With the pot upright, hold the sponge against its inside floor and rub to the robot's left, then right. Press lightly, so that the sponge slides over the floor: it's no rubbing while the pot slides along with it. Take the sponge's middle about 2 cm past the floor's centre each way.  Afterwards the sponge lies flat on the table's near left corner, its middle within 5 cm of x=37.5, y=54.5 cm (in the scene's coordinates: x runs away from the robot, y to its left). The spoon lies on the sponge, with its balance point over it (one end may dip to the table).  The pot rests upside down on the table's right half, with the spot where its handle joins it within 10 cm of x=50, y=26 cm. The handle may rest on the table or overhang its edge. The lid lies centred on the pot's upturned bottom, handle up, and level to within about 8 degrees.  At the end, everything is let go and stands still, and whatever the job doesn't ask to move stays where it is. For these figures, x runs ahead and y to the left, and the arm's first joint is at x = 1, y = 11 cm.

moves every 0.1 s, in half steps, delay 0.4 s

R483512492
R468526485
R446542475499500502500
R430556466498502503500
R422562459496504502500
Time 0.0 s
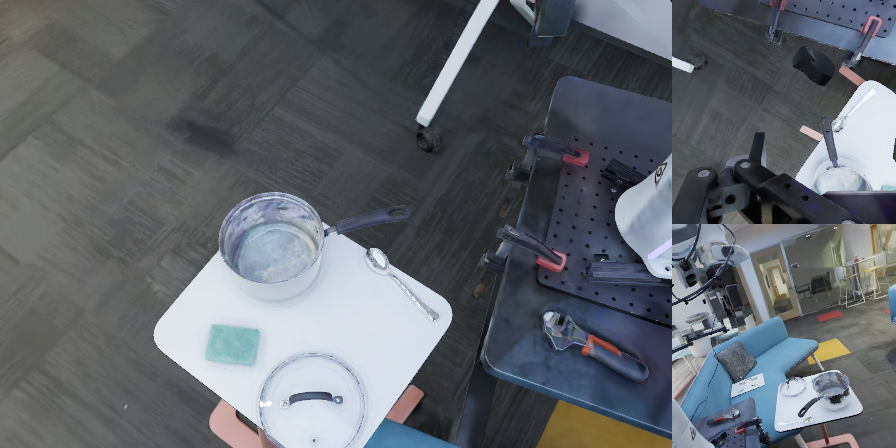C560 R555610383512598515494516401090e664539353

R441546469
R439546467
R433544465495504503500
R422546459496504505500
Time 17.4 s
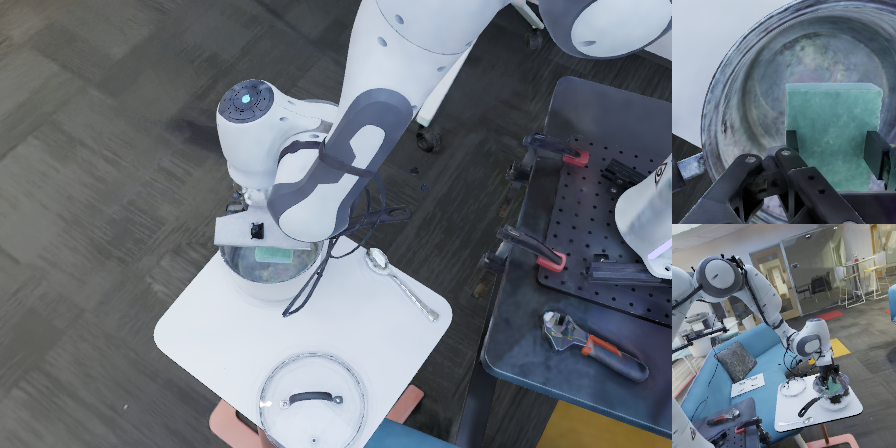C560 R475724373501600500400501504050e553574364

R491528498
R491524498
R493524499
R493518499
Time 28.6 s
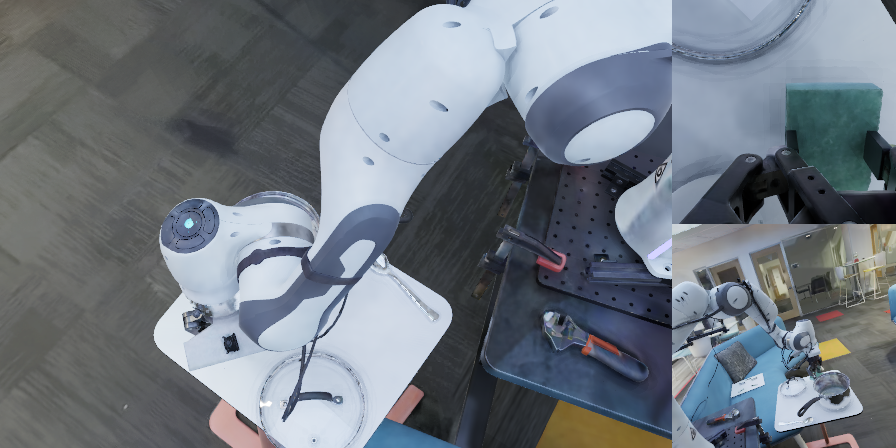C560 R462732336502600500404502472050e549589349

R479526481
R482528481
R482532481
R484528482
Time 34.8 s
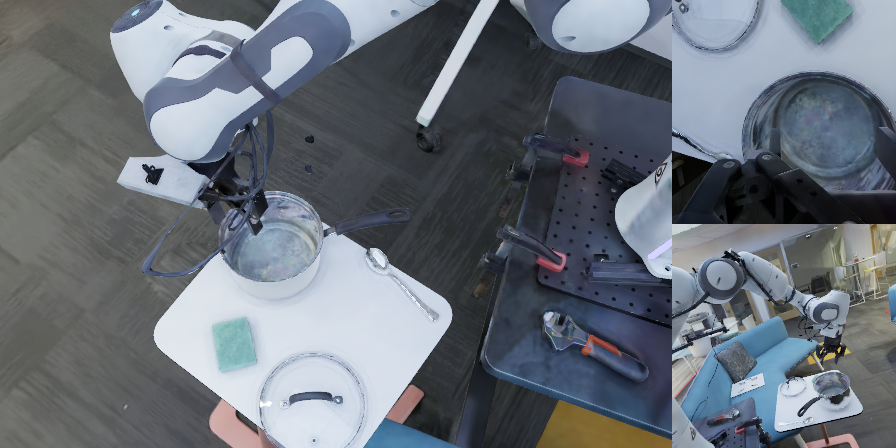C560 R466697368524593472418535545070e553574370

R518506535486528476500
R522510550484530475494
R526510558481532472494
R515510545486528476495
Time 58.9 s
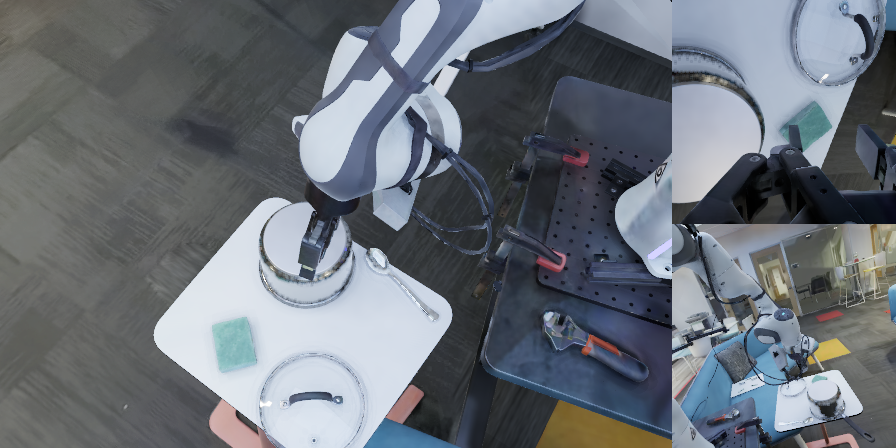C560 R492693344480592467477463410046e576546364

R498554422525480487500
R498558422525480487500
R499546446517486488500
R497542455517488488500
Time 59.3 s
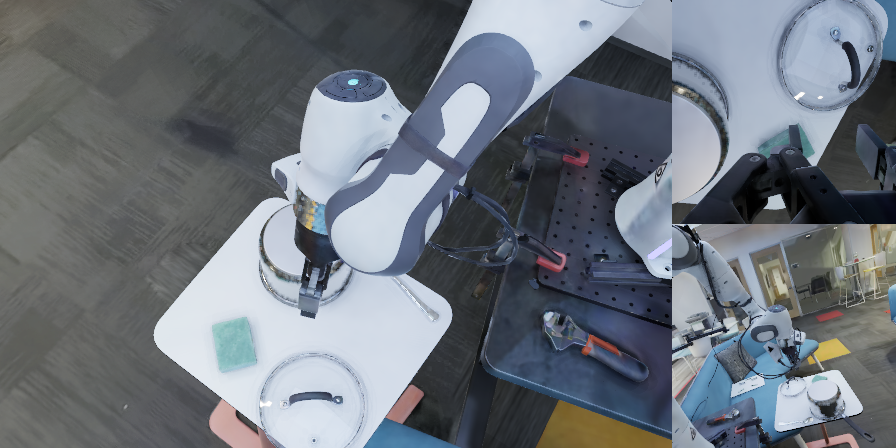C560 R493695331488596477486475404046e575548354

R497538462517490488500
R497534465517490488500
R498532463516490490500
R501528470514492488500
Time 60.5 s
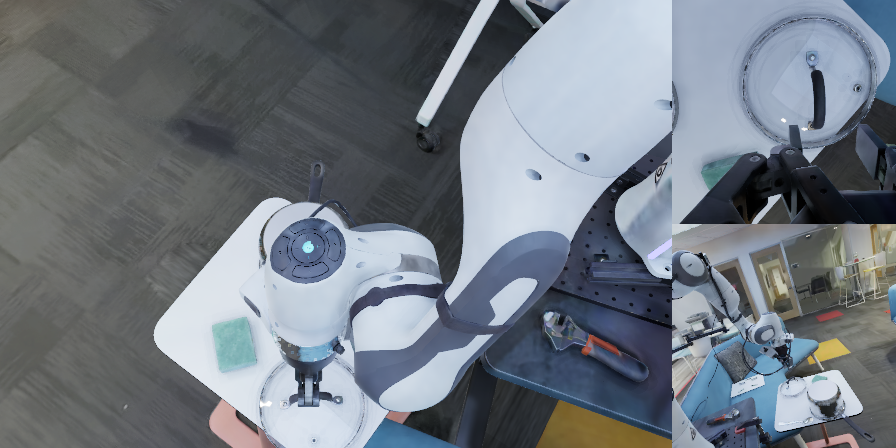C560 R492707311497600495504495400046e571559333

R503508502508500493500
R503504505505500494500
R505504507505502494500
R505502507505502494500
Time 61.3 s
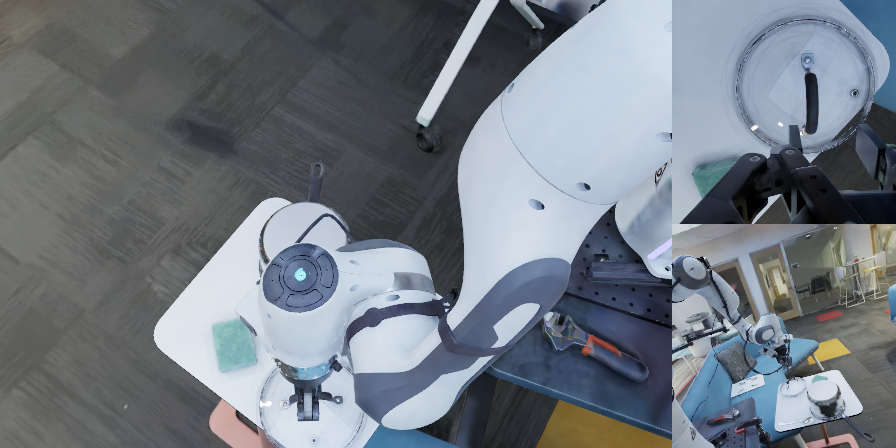C560 R492709309499600499505499400046e571561330

hold
hold
hold
hold
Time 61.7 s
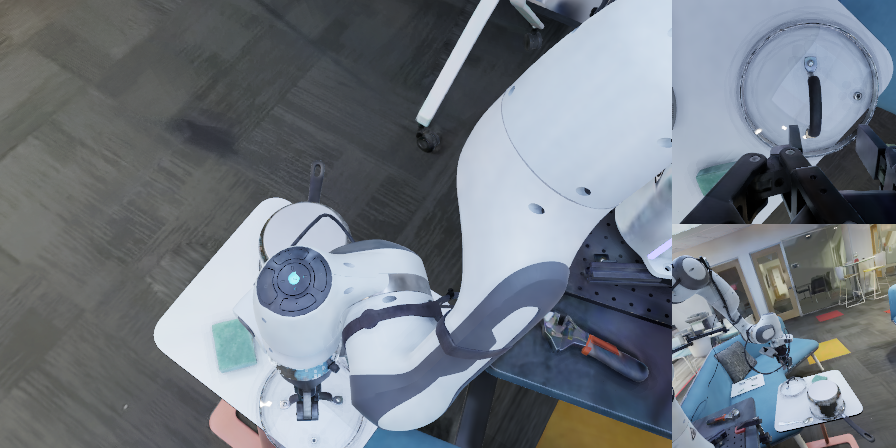C560 R492709309500600500505500400046e571562330

R500514500500498500500
R500530500
R498552499500494500500
R497566498500494500500
R494568495499492502500
R491564493498494503500
R489554491495494503500
R487542490495494503500
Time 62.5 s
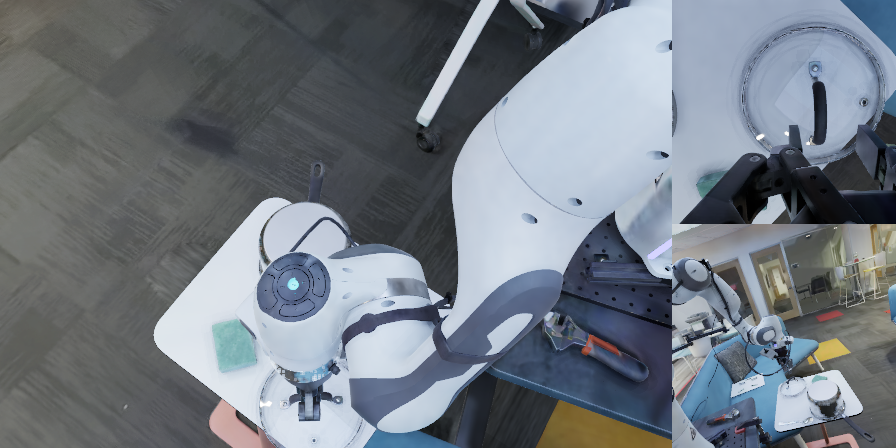C560 R493714310502600502505501400046e570565328

R487532490492496504500
R488522493492496504500
R491518493492496504500
R491518493492498504500
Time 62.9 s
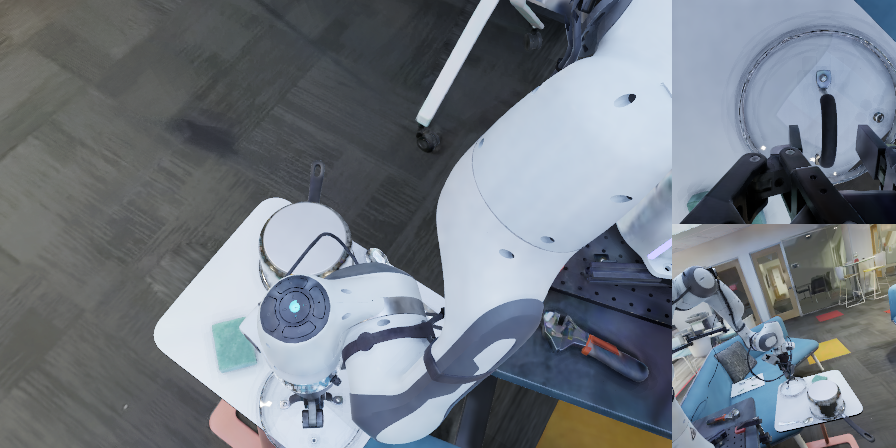C560 R494723310502600503507503400046e567570326

R492520491492498504500
R492524491492498504500
R492520491492498504500
R492514491492498504500
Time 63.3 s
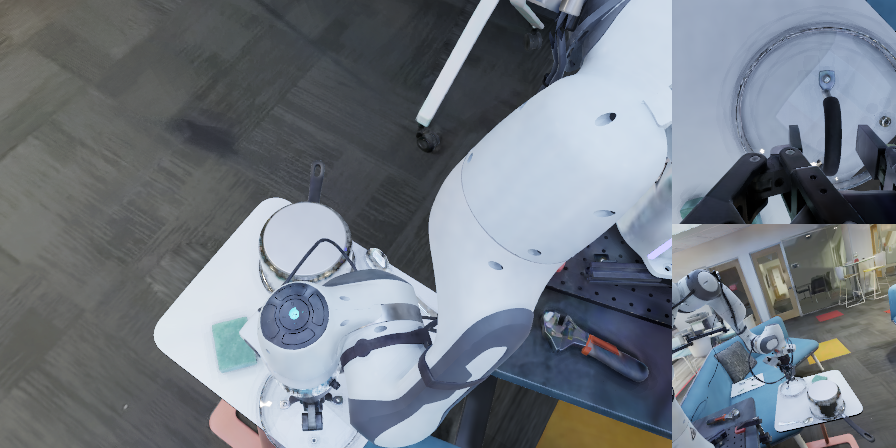C560 R493725310502600504507503400046e565573326

R492510491492498504500
R492506491492498504500
R493504492490498503500
R493504492490498503500
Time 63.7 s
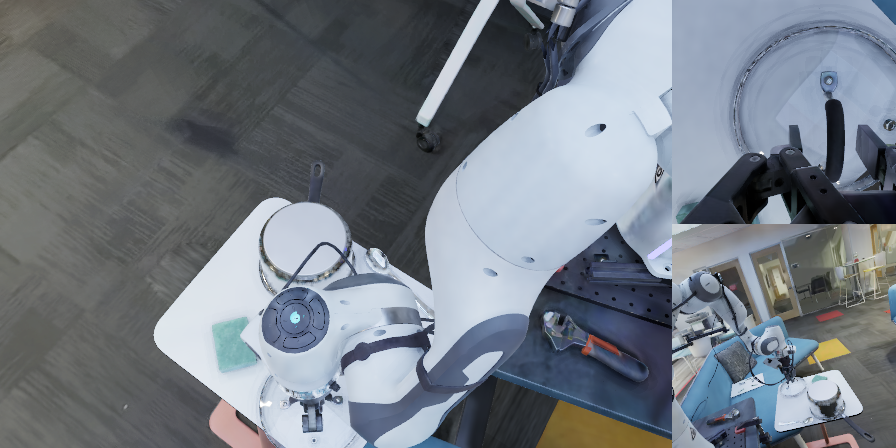C560 R493728310502600504507504400046e565574326

R497502495493498502500
hold
hold
hold
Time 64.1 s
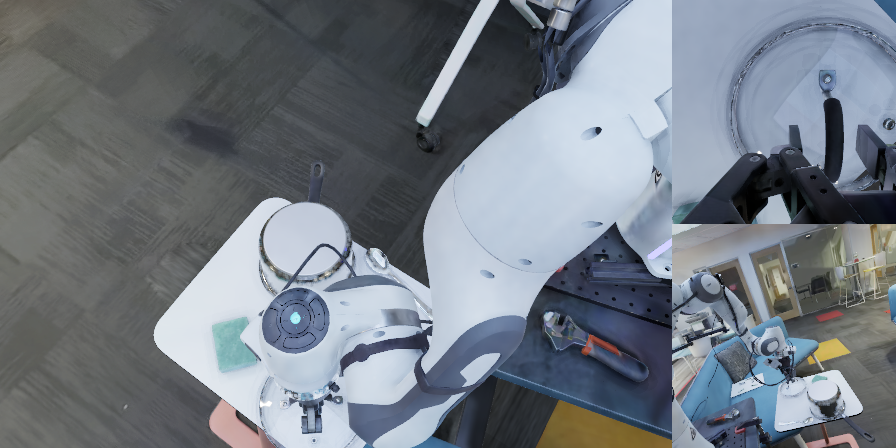C560 R493728309501600502508502400046e564575326

hold
hold
hold
hold
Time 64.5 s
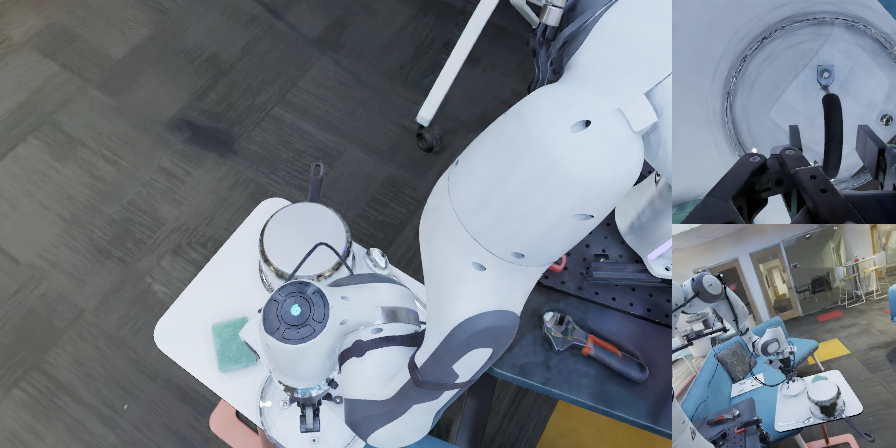C560 R492728309501600500508500400046e564575327

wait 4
R500500503500500500460
R500500503500500500460
R499498502500500500460
R500498500500500500468
R500498500500500500478
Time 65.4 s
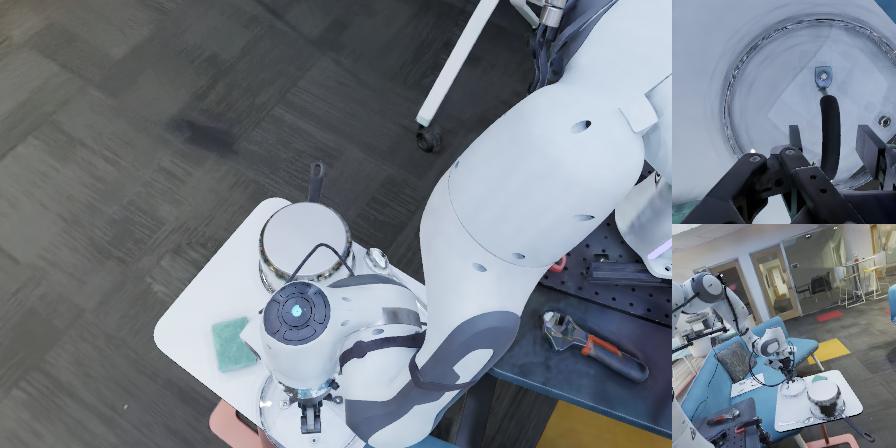C560 R492729309501600500508500400042e564575327

R500498500500500500487
R500498500500500500488
R500498500500500500488
hold
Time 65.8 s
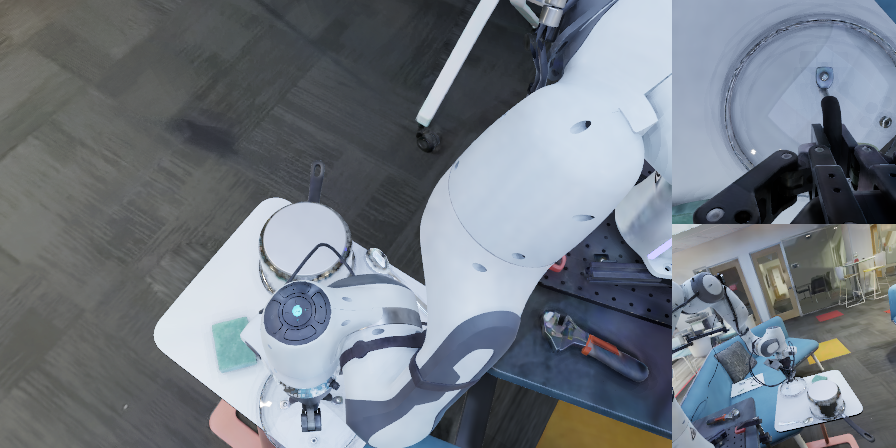C560 R492729309501600500508500400013e564575327

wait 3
R500480500
R500462500
R500422497
R501384496
R508350493
R515332491
R520338520
R520354549
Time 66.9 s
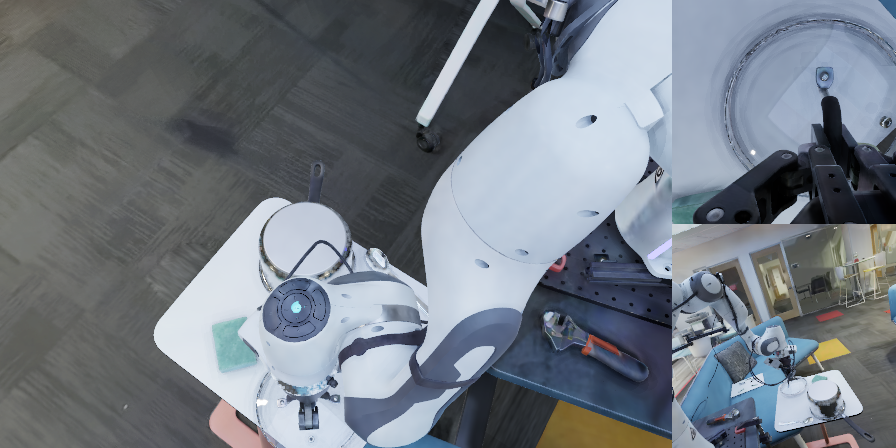C560 R490724309499600500508500400013e566571327

R520402582504500495490
R518444600504500495490e520446562
R517474605504498495490e506464558
R511488605
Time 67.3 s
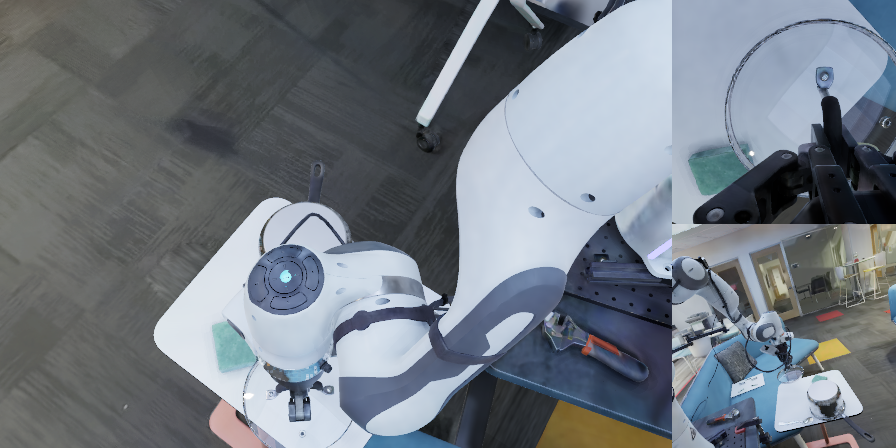C560 R489702309499600498508498400013e573560330

R505490601
R501488592
R498486590
R496484589
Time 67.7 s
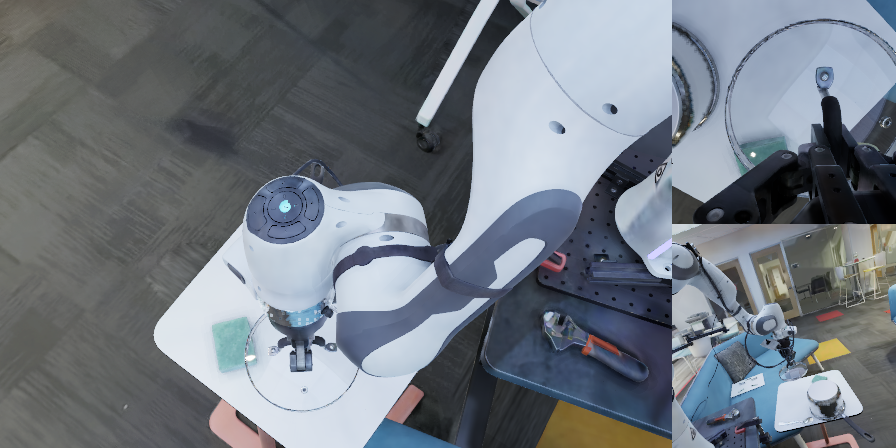C560 R490698324500600500507500400013e575553337

R495484588
R494482589
R495484590
R494484589
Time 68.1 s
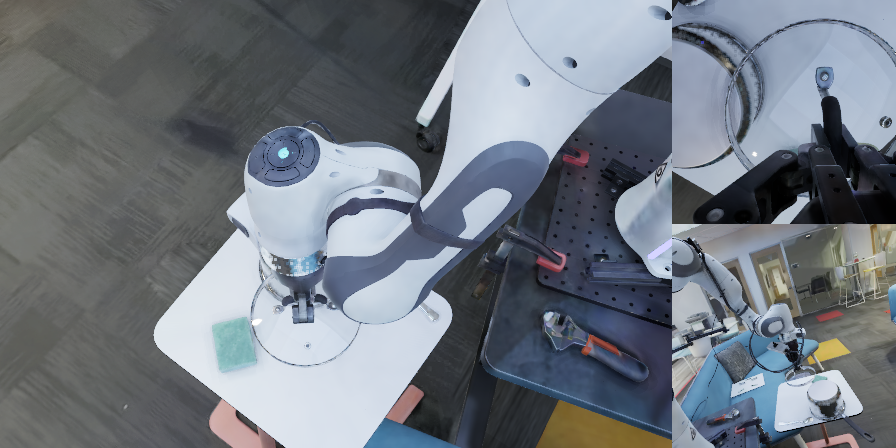C560 R490699340501600500507500400013e573552343

R495482562
R494482553
R494482546
R494484543
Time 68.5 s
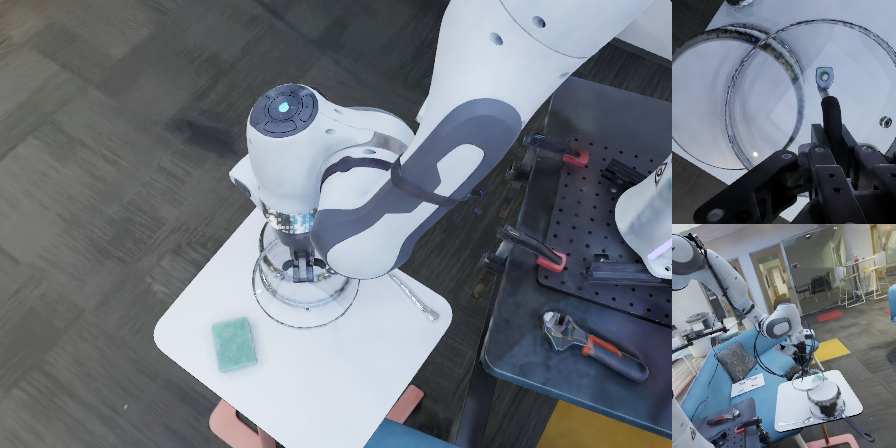C560 R490699354502600500508500400013e572552348

R495484542
R493484538
R493484528
R494486521
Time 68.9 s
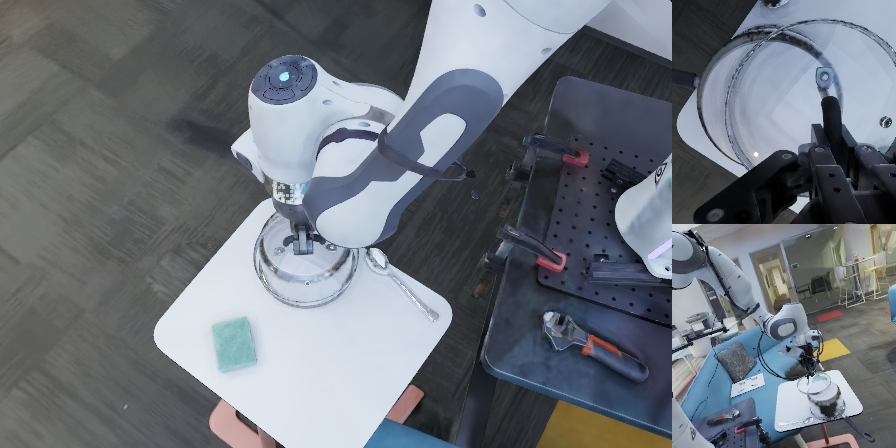C560 R489699362502600500508500400013e571552351

R494486518
R494486518
R492486519
R493486522
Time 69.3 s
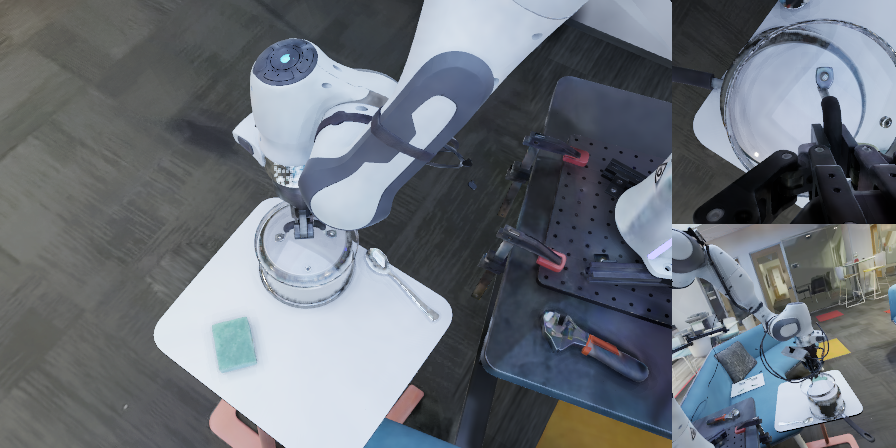C560 R489699368502600500508500400013e570552353

R492488519
R493488512
R492488507
R492488501
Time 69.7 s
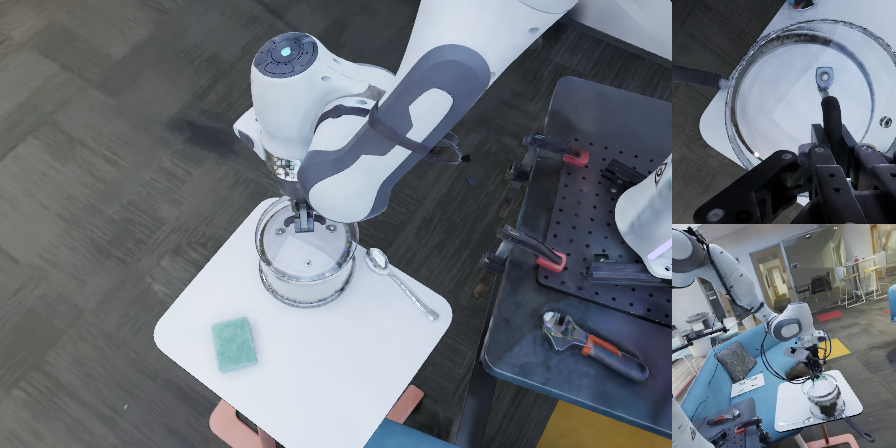C560 R489699370502600500508500400013e570552354

R492488501
R492488501
R493488499
R493488499
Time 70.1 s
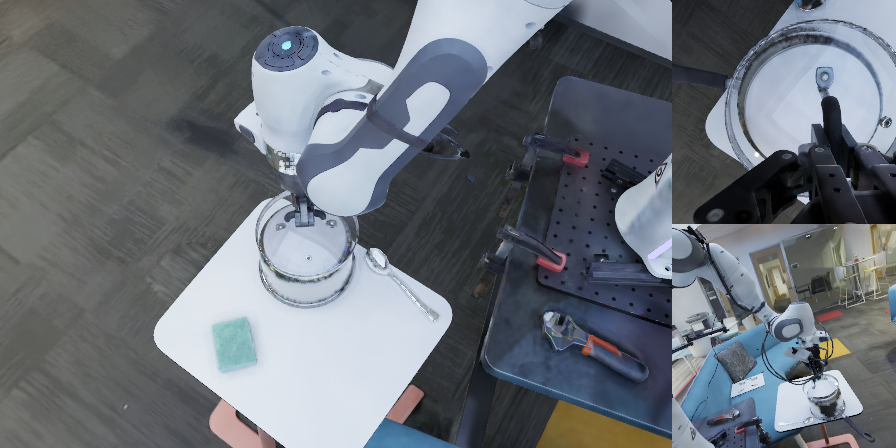C560 R489699372501600500508500400013e570552355

R496490499
R497494500
hold
hold
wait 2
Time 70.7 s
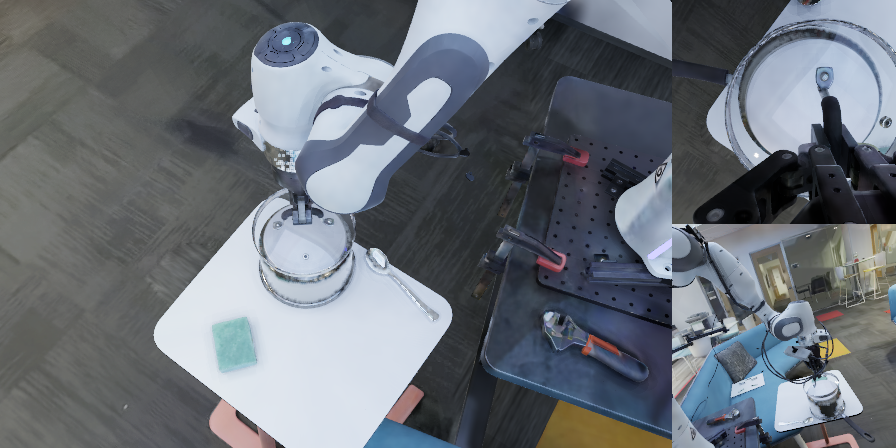C560 R488698372500600500508500400013e570551355

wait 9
R499514502
R500524503
R500528503
R499532504
R495532503
R489530504
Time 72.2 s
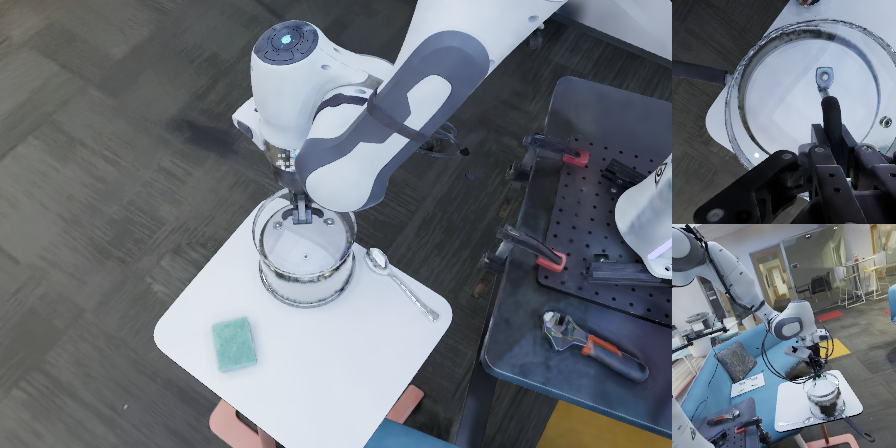C560 R489698371501600499508499400013e570551356

R486528504
R485528503
R482528504
R480526502
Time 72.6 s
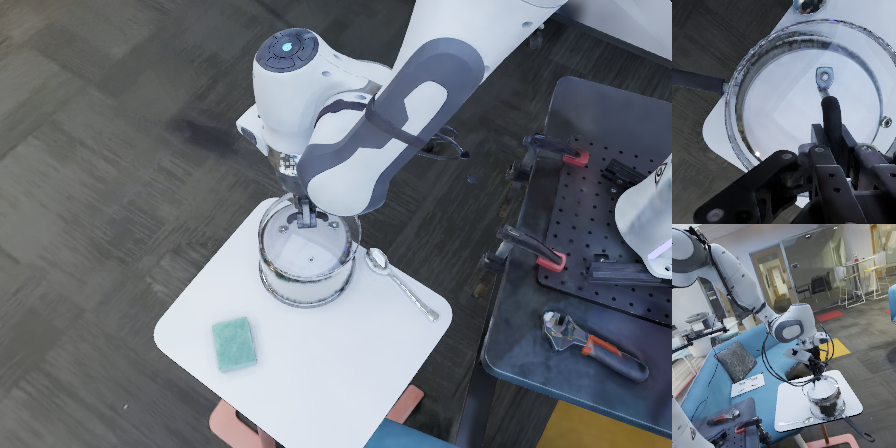C560 R491701371503600499509499400013e569553356

R480522502
R483520502
R483520502
R486518502
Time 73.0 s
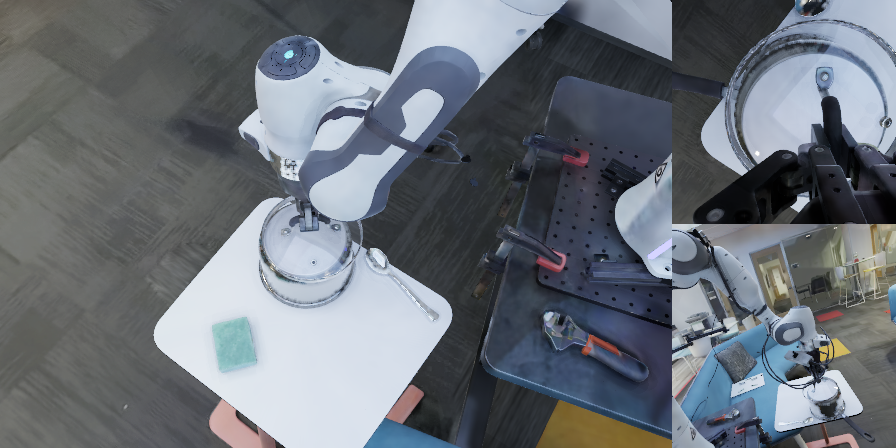C560 R491703372503600500509499400013e568554356

R486518502
R486518502
R488518503
R489512501
R493504499
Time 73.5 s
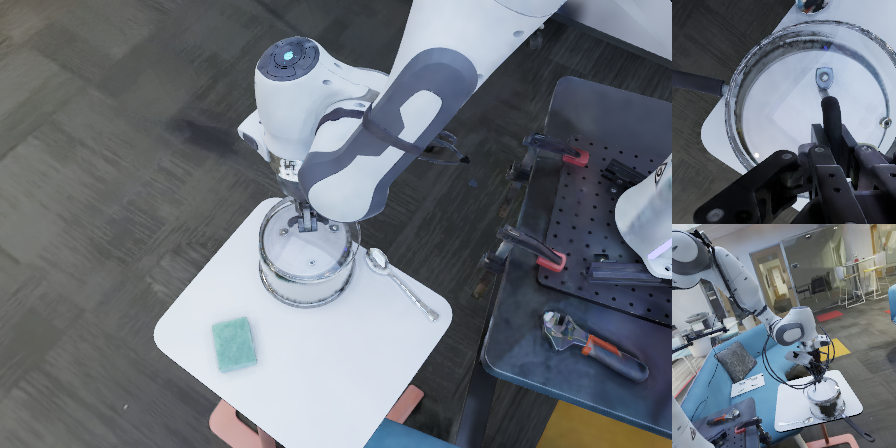C560 R490704372502600500509499400013e567554356

R496498499
R498494499
R498494499
R498494499
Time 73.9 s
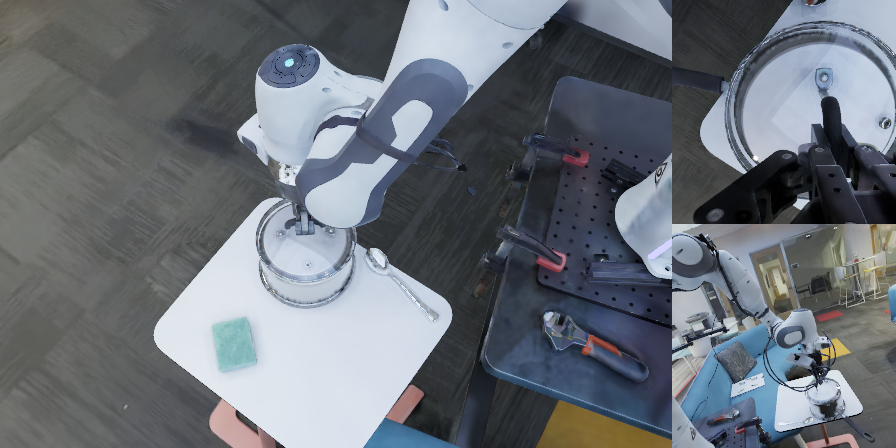C560 R489707372501600500508500400013e566556356

R498494499
R498494499
R500494500
R501494498
R503496500
R503496500
R503496500
R503496500
R503496500
R503496500
R503496500
R504498501
R504500501
R506500499
R506500499
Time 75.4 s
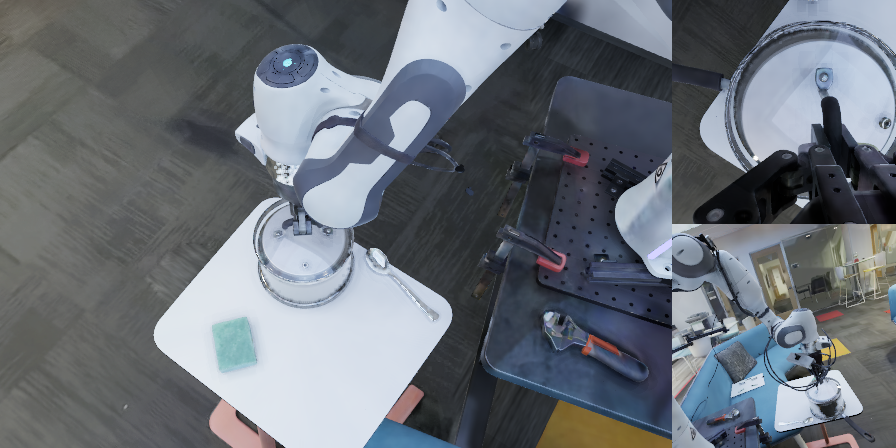C560 R488706372500600500508500400013e566556356

R506500499501500498528
R506500499501500498528
R506500499501500498528
R507504501501500498518
R509506502500500497509
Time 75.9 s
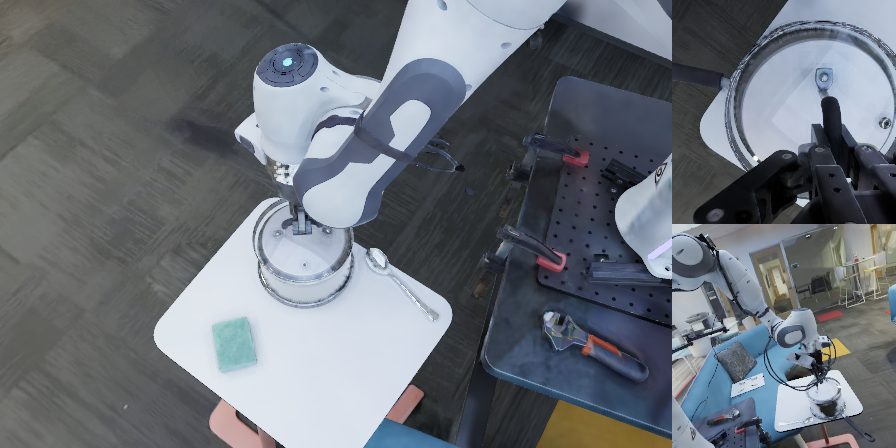C560 R488706372500600500508500400013e566556356

R509508502
R504506501
R502504501
hold
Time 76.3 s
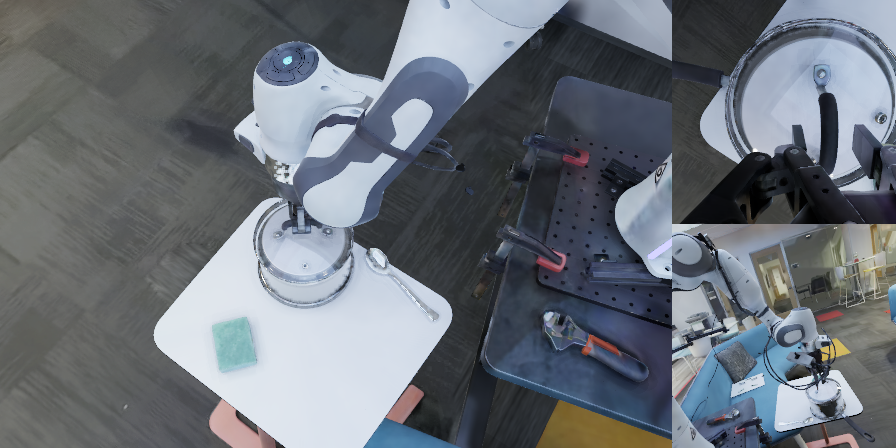C560 R488705372500600500509500400041e566556355

hold
hold
hold
R496482502
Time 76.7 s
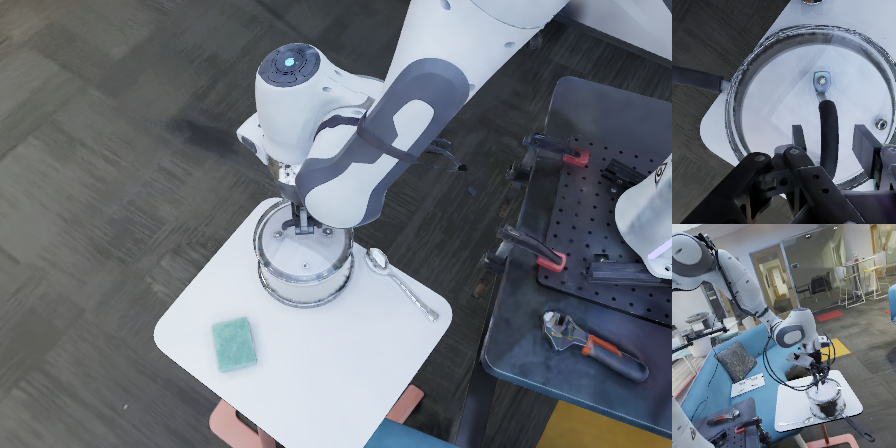C560 R489706372501600500509500400041e567555355

R496460502
R489430491500510500500
R482404481502518501500
R472418461502532501505
R464442446503544500505
R460474441503550500508
R456496443504554498500
R452506445504556498507
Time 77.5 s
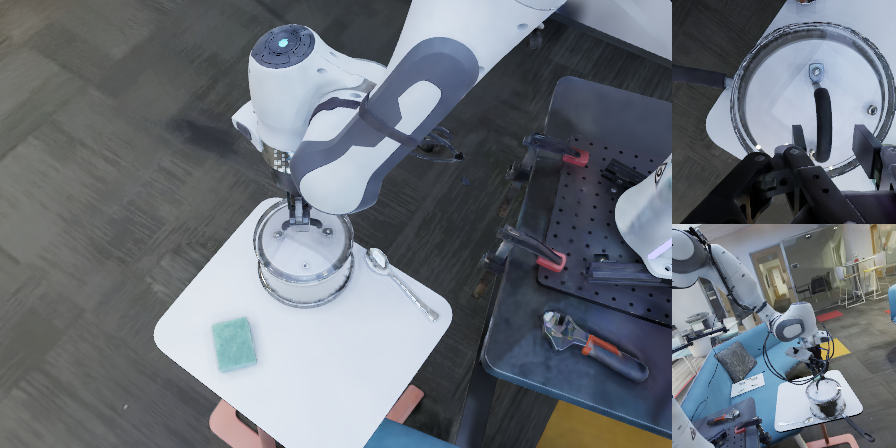C560 R487696370500600499501499400042e570552354

R445512447504558498500
R441518446506558499507
R439522445506558499505
R439528445504558501507
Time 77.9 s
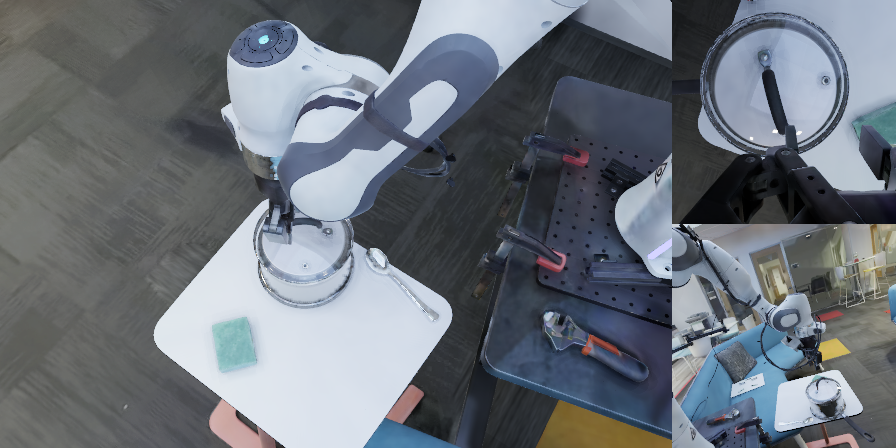C560 R483691361501600498477498403051e572551350

R439532445503558500500
R441538446503558500508
R441542449503560500505
R443552450503560500509
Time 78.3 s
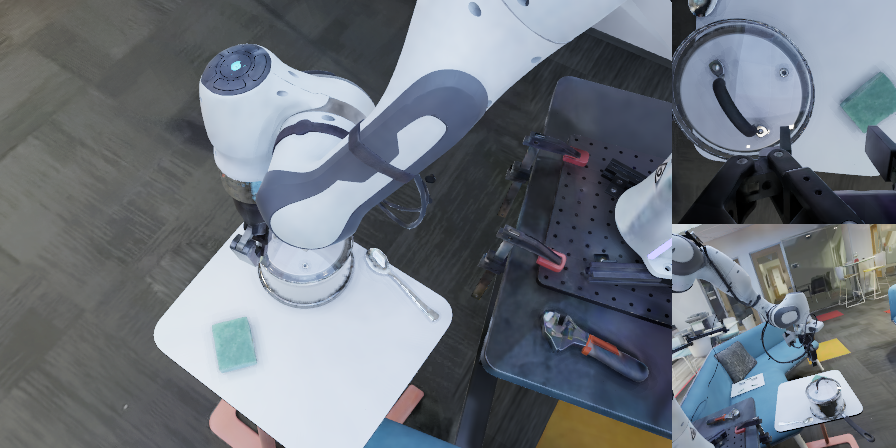C560 R477691352501600499451499413059e570555345

R443560450504558498505
R444574451506558499509
R447580454506556499505
R458568467504542501500e464574474
